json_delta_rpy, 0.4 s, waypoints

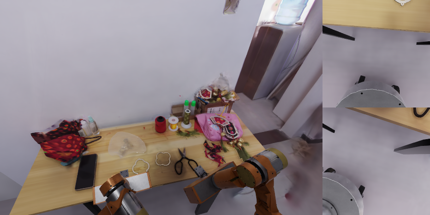R 526 -124 144, 31 17 -94, 49 -87 0, 84. L 509 127 142, 33 9 -94, 29 -96 1, 84. Base. Camera 291 -4 720, 75 3 -66, 2 -100 -2

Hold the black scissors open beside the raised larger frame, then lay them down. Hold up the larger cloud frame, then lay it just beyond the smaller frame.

{"base": {"forward": 20.8, "left": -0.5, "turn_left": 0.0}}
